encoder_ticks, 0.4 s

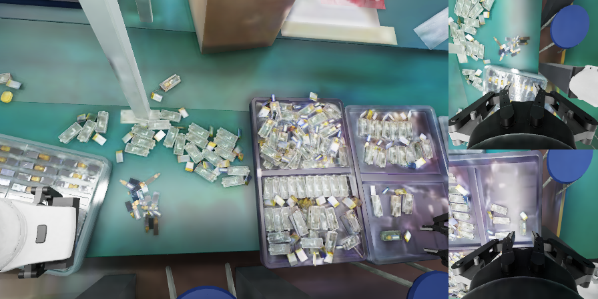R joints -15 -16 -35 -160 -17 146 10, 254 -577 121, 0 0 -100, -100 1 0, 40. L joints -15 -33 4 -168 3 135 32, 311 247 173, 0 -1 -100, -100 0 0, 50. Camera 329 23 720, 24 -15 -96, -3 -99 15
1879,1867,1647,222,1860,3713,2166,40,1881,1675,2098,140,2084,3585,2413,50

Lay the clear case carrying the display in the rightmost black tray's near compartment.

1884,1873,1644,227,1863,3716,2162,40,1881,1675,2098,140,2084,3585,2413,50
